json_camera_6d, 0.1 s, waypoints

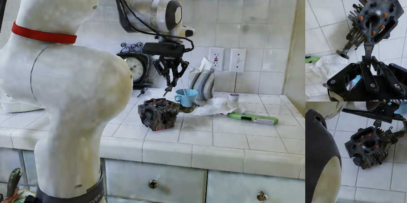R 72 -70 1041, 9 86 51, -92 -13 37, 21. Camera 429, 0 -94 -34
{"arm": {"position": [0.072, -0.070, 1.041], "rotation": [-0.385, 0.502, -0.775, -0.919, -0.129, 0.373], "gripper": 0.021}}

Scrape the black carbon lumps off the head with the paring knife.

{"arm": {"position": [0.077, -0.063, 1.049], "rotation": [-0.380, 0.496, -0.781, -0.921, -0.129, 0.366], "gripper": 0.000}}
